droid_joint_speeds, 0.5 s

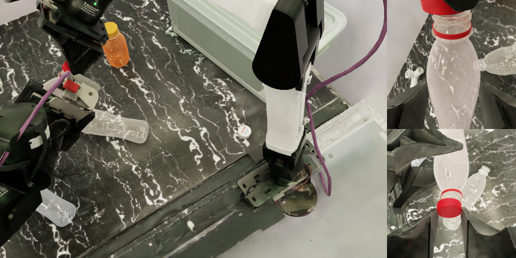R joints 30 103 109 -64 -40 -31, 303 -19 255, 3 76 -65, 96 -20 -19, 30. L joints -53 74 42 11 -25 35, 302 57 181, 85 -41 -32, -51 -54 -66, 60. Camera -116 -3 705, 40 -25 -88, -53 -85 0

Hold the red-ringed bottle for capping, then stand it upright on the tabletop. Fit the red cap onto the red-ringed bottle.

[0.03, 0.01, -0.03, 0.06, 0.02, 0.03, 0.71, 0.00, -0.01, -0.01, 0.00, 0.00, 0.00, 0.37]
